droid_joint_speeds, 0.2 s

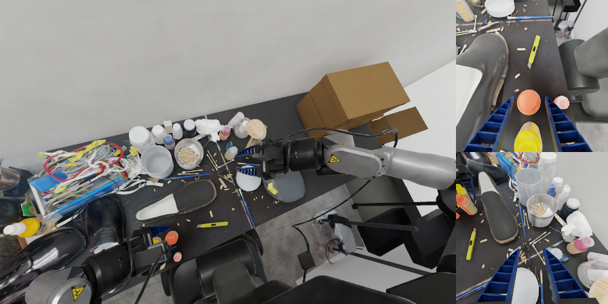R joints -41 -81 61 -115 73 -25 40, 350 -127 129, 25 69 -68, 94 -35 0, 41. L joints 11 52 -13 -118 -95 -65 -12, 196 146 47, 0 -70 -71, -100 0 0, 53. Camera 269 73 735, 19 -27 -94, -32 -93 20

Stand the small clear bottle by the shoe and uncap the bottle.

[0.19, 0.15, -0.30, 0.61, -0.52, -0.21, -0.58, 0.59, 0.00, 0.00, 0.00, 0.00, 0.00, 0.00, 0.00, 0.47]
